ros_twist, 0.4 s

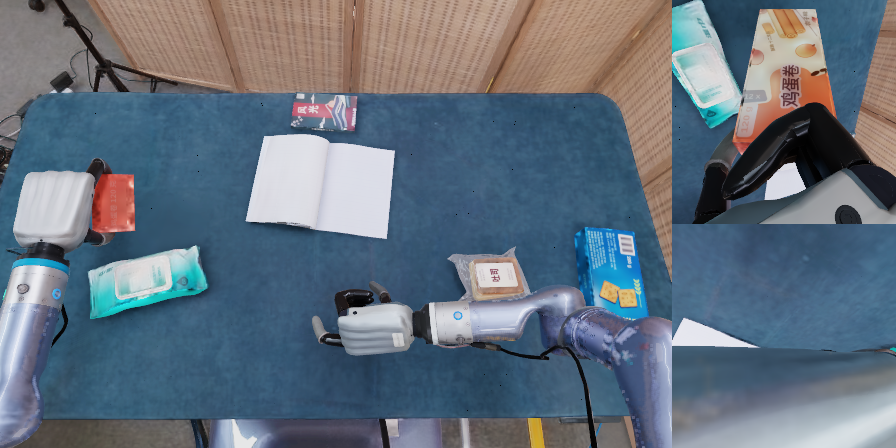R 366 -38 132, 42 27 -87, -53 85 1, 97, tips -34 68 137, -44 152 145, -40 75 88, -58 70 83, -71 71 70. L 489 332 239, 41 -17 -90, 91 2 41, 81, tips 5 79 134, 18 150 147, 25 77 92, 37 78 76, 51 81 63. Camera 222 -16 833, 38 0 -93, 1 -100 1

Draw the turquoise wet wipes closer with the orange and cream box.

right_twist: {linear: {x: 0.000, y: 0.000, z: 0.000}, angular: {x: 0.00, y: 0.00, z: 0.00}}
right_gripper: {position: 0.103}
right_thumb: {thumb_x: 0.000, thumb_y: 0.000, thumb_z: 0.000}
right_index: {index_x: 0.000, index_y: 0.000, index_z: 0.000}
right_middle: {middle_x: 0.000, middle_y: 0.000, middle_z: 0.000}
right_ring: {ring_x: 0.000, ring_y: 0.000, ring_z: 0.000}
right_little: {little_x: 0.000, little_y: 0.000, little_z: 0.000}
left_twist: {linear: {x: 0.066, y: 0.008, z: -0.084}, angular: {x: 0.70, y: 0.05, z: -0.15}}
left_gripper: {position: 0.035}
left_thumb: {thumb_x: 0.000, thumb_y: 0.000, thumb_z: 0.000}
left_index: {index_x: 0.000, index_y: 0.000, index_z: 0.000}
left_middle: {middle_x: 0.000, middle_y: 0.000, middle_z: 0.000}
left_ring: {ring_x: 0.000, ring_y: 0.000, ring_z: 0.000}
left_little: {little_x: 0.000, little_y: 0.000, little_z: 0.000}
